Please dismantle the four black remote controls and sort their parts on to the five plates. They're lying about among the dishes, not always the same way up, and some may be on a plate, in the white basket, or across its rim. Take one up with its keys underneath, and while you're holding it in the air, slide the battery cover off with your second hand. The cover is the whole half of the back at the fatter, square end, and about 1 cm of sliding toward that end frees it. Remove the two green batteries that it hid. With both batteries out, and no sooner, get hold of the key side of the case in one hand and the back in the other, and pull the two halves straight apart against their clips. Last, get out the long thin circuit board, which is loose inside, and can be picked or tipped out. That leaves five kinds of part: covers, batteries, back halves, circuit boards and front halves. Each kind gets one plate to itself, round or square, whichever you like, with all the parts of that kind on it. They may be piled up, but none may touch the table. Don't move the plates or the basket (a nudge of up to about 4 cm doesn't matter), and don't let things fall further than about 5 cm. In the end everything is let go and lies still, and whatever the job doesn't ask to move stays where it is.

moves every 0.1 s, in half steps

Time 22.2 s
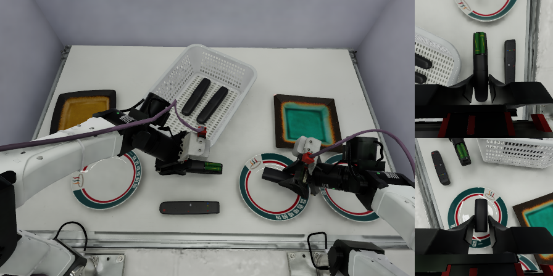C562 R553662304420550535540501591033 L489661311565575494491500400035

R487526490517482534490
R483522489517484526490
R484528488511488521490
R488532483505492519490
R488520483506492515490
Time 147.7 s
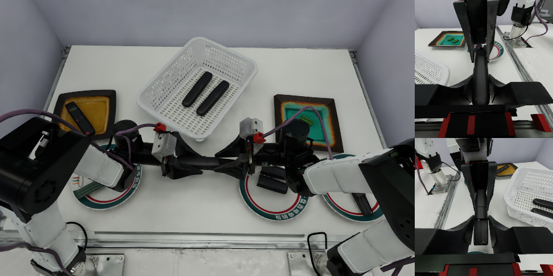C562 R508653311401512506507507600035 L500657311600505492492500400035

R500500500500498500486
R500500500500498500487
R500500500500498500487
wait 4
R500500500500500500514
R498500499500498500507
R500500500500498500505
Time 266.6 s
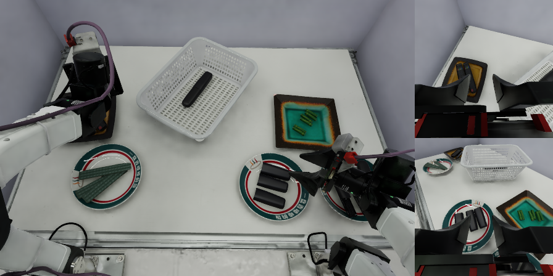C562 R559651310420522556558501582054 L427638367466540585594507534058

R447474542508468493500 L594466520481538498500
R444476542508468493500 L595480519477540500500
R448474540511470493500 L587500515474538500500
R447476542512468494500 L590516515472540501500
R443478539509466495500 L593522515472540501500
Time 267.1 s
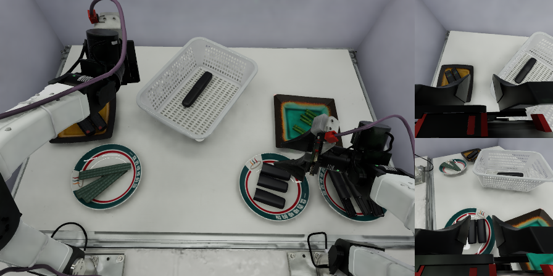C562 R548649316410523537538502592054 L442632373484547587599508513058

R446482533508468496500 L587520513474538500500
R442482528507466495500 L594522513477538500500
R439484523505464497500 L594528513477540500500
R440484521504464498500 L588528514478538498500
R440486519503462500500 L590536515478538498500
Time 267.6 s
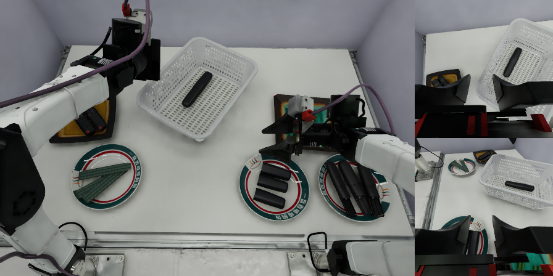C562 R538646324405526518519500598054 L458636378502557582599509492058

R440486511502462501500 L590542512478538498500
R439482510502460501500 L590542512478538498500
R453484498502470504500 L591550511480538500500
R473488489501480506500 L589554509480538500500
R488492480499490507500 L589556509481538498500
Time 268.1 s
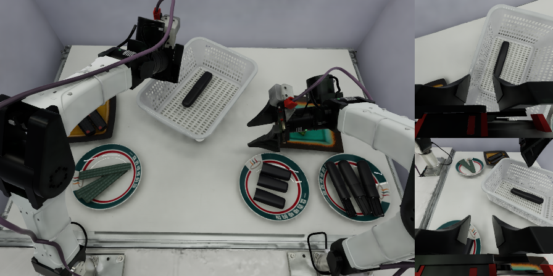C562 R530645328404528502502500600054 L473646383517565574596507472058

R491490485501492506500 L566540504484530498500
R490488490502494507500 L563542501484528498500
R489488491502494507500 L560542501486528499500
R491488495502496507500 L566544506487528497500
R492490497502496504500 L563546501487526497500
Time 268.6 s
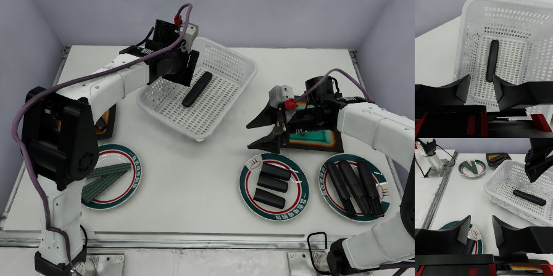C562 R530645326404526500500501600054 L483655386527570567591504459058

R496492499 L549546493487522497500
R497494500 L537536491490518497500
R499496502 L529526495492514497500
R500498503 L528520497495512496500
L525516497497512498500
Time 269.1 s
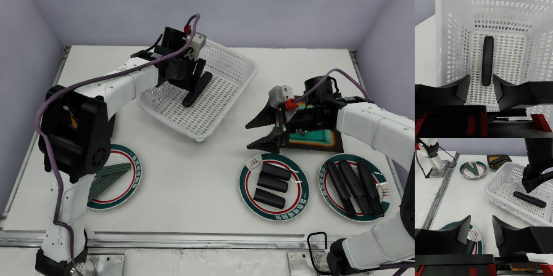C562 R529644326403525499499500600054 L487663386530573561588502453058

L527514495497512498500
L527512498498510496500
L528510499498510496500
L526510500499510494500
L524502501499510494500
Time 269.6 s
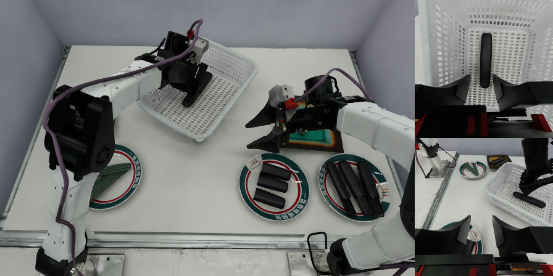C562 R529644326403525499499500600054 L488667386531574559587502451058

L523496500499508494500
L520494500501508496500
L518492499501506496500
L518494499501506496500
L520494498501506496500
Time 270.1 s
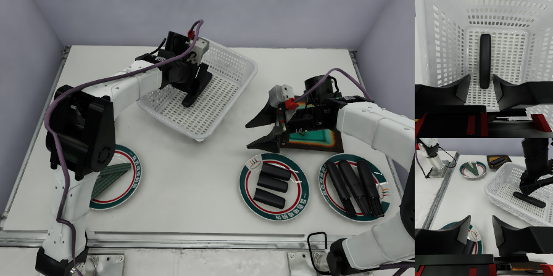C562 R529644326403525499499500600054 L489667386533574559587502450058

L517494498501506496500
L513494500
L507496501
hold
hold
